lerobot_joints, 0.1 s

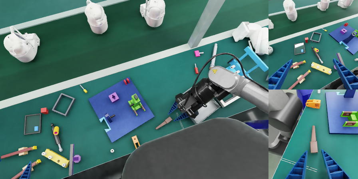R joints -22 -60 39 -79 71 -70 -21, 242 -204 33, -21 67 -71, 95 31 1, 34. L joints 30 25 54 -124 -86 -78 -39, 242 405 237, 74 -33 -59, -39 -92 2, 101. Camera 144 23 878, 31 -11 -94, -33 -95 0
{"right_j1.pos": -21.6, "right_j2.pos": -59.5, "right_j3.pos": 39.4, "right_j4.pos": -79.0, "right_j5.pos": 70.9, "right_j6.pos": -69.8, "right_j7.pos": -20.9, "right_grip.pos": 34, "left_j1.pos": 30.5, "left_j2.pos": 25.3, "left_j3.pos": 53.7, "left_j4.pos": -124.0, "left_j5.pos": -85.9, "left_j6.pos": -78.3, "left_j7.pos": -39.2, "left_grip.pos": 100}

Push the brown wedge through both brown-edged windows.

{"right_j1.pos": -21.6, "right_j2.pos": -58.4, "right_j3.pos": 40.1, "right_j4.pos": -78.7, "right_j5.pos": 71.8, "right_j6.pos": -68.8, "right_j7.pos": -20.7, "right_grip.pos": 35, "left_j1.pos": 30.5, "left_j2.pos": 25.3, "left_j3.pos": 53.7, "left_j4.pos": -124.0, "left_j5.pos": -85.9, "left_j6.pos": -78.3, "left_j7.pos": -39.2, "left_grip.pos": 100}
